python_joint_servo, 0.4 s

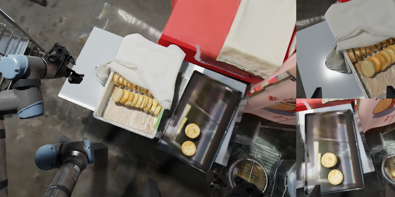R joints -72 -54 -112 -78 81 16, 376 -365 573, 46 -2 -89, -1 -100 1, 88. L joints -49 -61 -113 -79 74 49, 406 377 524, 40 -2 -91, -18 -98 -5, 87. Camera 321 -58 1346, 18 12 -98, 56 -83 0
right.servo_j([-1.261, -0.943, -1.947, -1.367, 1.414, 0.271])
right.gripper.move(0.088)
left.servo_j([-0.851, -1.065, -1.973, -1.370, 1.286, 0.861])
left.gripper.move(0.087)

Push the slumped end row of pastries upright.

left.servo_j([-1.092, -1.442, -2.091, -1.031, 1.523, 1.231])
